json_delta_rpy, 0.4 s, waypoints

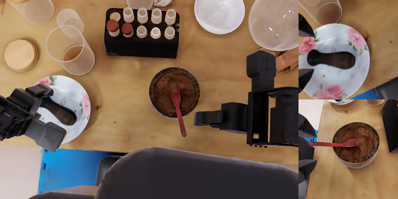R 213 -91 189, 0 43 -90, -1 -90 -43, 41. L 230 327 111, 25 -2 -97, -87 44 -24, 60. Camera 145 37 893, 15 1 -99, 9 -100 0

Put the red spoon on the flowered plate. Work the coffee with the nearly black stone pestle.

{"right": {"position": {"x": -9.5, "y": 15.8, "z": -2.2}, "rotation": {"roll": 0.0, "pitch": 3.6, "yaw": -0.3}, "grip": 0.42}, "left": {"position": {"x": -14.1, "y": -3.5, "z": -13.0}, "rotation": {"roll": 1.4, "pitch": 3.8, "yaw": -2.0}}}
